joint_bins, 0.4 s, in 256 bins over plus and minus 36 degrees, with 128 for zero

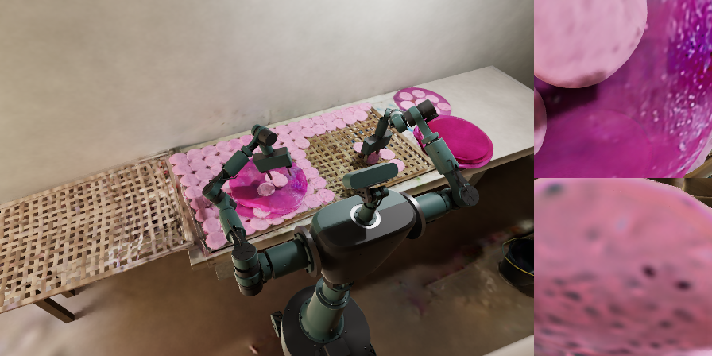R joints 29 100 50 78 46 60 -52, 468 -427 28, 0 1 -100, 17 -98 -1, 67. L joints -160 -90 150 -79 -76 98 -48, 448 91 123, -11 -33 -94, -37 -86 35, 83. Camera -396 481 1182, 61 -23 -76, -36 -93 0

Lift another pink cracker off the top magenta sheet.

128 128 128 128 128 128 128 194 126 143 150 108 138 147 152 246
